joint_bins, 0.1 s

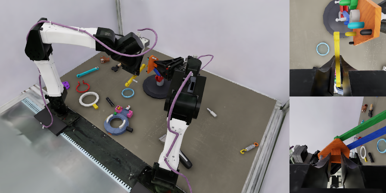R joints 18 109 60 50 -57 89, 380 -12 228, 25 97 0, 1 0 -100, 21. L joints -51 93 84 -48 -33 -39, 302 49 203, 70 -3 -71, -3 -100 1, 10. Camera -230 -399 776, 54 42 -73, 60 -80 -1

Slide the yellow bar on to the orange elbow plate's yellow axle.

128 128 128 128 128 128 2 128 128 128 128 129 128 0
